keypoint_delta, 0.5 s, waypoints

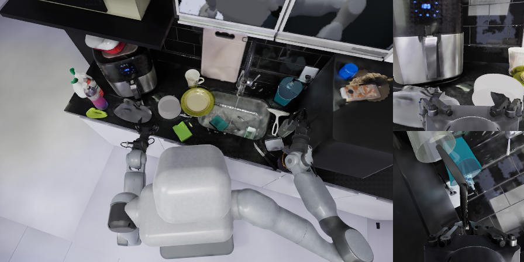R 526 979 512, 35 18 92, -82 -42 39, 13. L -299 1143 554, 7 27 96, 100 0 -7, 89. Camera 1248, -2 92 38, 100 2 0

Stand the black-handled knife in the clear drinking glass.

R498583493487498505509510494
